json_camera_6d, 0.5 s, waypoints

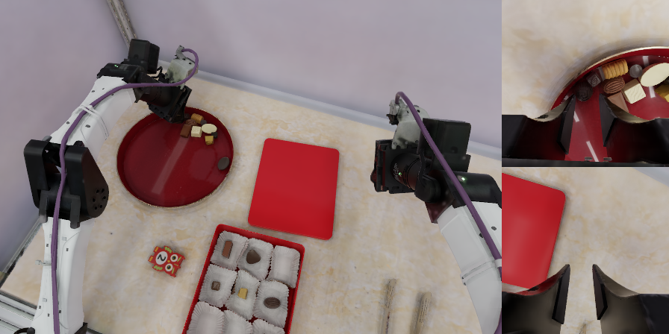R 280 16 683, -5 -22 97, 100 -7 3, 32. L -203 -145 883, 36 2 93, 77 57 -31, 33. Camera 750, 0 -46 -89
{"right": {"position": [0.280, 0.016, 0.683], "rotation": [-0.062, -0.973, -0.224, 0.997, -0.071, 0.033], "gripper": 0.032}, "left": {"position": [-0.203, -0.145, 0.883], "rotation": [0.535, -0.824, -0.185, 0.765, 0.566, -0.307], "gripper": 0.033}}

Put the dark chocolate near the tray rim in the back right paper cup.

{"right": {"position": [0.279, 0.016, 0.682], "rotation": [-0.065, -0.974, -0.218, 0.997, -0.072, 0.026], "gripper": 0.032}, "left": {"position": [-0.202, -0.145, 0.889], "rotation": [0.530, -0.828, -0.183, 0.771, 0.560, -0.303], "gripper": 0.034}}
